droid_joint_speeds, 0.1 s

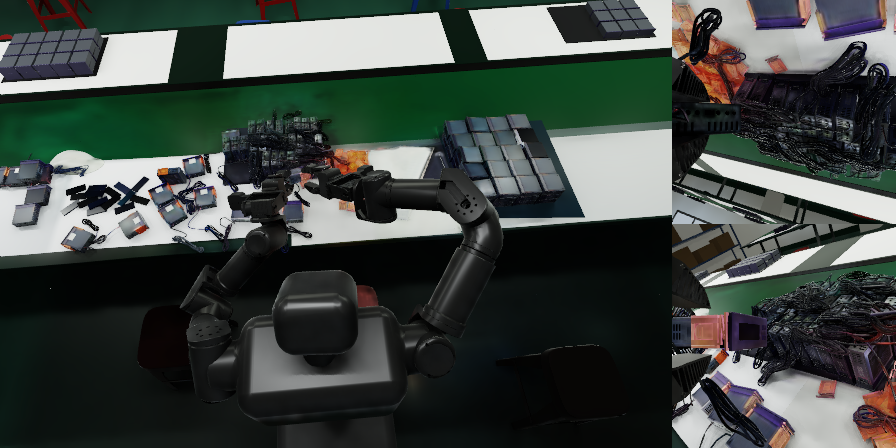R joints 54 -149 -50 -108 130 -13 4, 579 22 229, 59 62 -51, -60 -9 -80, 38. L joints -41 22 -40 -118 119 -47 73, 590 83 213, 78 -28 -56, 60 10 79, 28. Camera -140 -38 1232, 48 -2 -88, -8 -100 -2

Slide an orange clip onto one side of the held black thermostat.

[-0.13, 0.11, 0.01, -0.20, -0.04, -0.07, 0.00, 0.59, 0.00, 0.00, 0.00, 0.00, 0.00, 0.00, 0.00, 1.00]
